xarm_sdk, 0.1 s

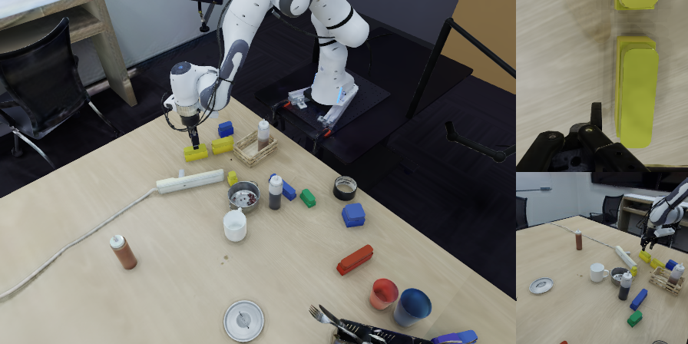R 607 -164 91, 0 0 -100, 38 93 0, 66. Camera 1091 795 1122, -42 -49 -76, -76 65 0
arm.set_servo_cartesian([606.6, -163.8, 91.5, 179.8, 0.0, 157.8])
arm.set_gripper_position(640)

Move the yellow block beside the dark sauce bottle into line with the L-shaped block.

arm.set_servo_cartesian([614.7, -167.6, 63.2, 179.8, 0.2, 158.0])
arm.set_gripper_position(636)
